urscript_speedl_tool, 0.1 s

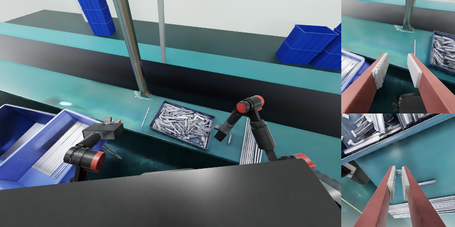R 303 678 304, 0 100 -1, 68 1 73, 10. L -303 552 335, 1 61 79, 100 -1 -1, 30. Base. Head -6 54. Camera 743, 0 81 58, 100 0 0

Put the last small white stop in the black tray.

speedl(in_tool([0.195, -0.010, -0.130, 0.00, 0.00, 0.00]), a=5) # right
rq_move(255) # right
speedl(in_tool([0.000, 0.000, 0.000, 0.00, 0.00, 0.00]), a=5) # left
rq_move(147) # left
set_base([0.000, 0.000, 0.00])
set_head([0.00, 0.00])
